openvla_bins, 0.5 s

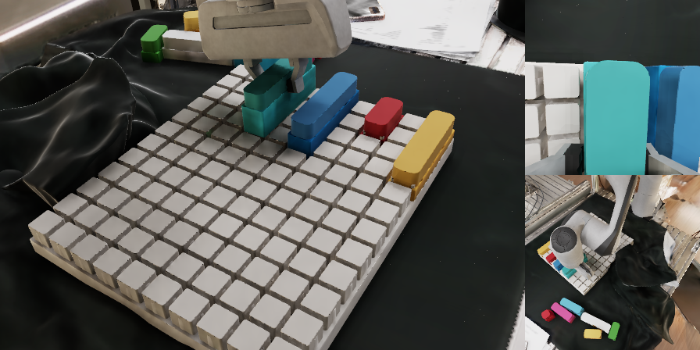R 21 -115 667, 19 88 43, 80 11 -59, 32. Camera 425, -6 -76 -65

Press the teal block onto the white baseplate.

128 128 128 128 128 128 0
